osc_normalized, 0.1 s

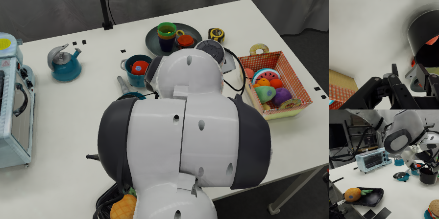R 652 -316 138, 47 -20 -86, 66 72 19, 34. Camera 38 -3 926, 55 -16 -82, -28 -96 0

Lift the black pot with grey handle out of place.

[0.011, 0.039, -0.007, -0.026, -0.012, 0.033, 0.33]
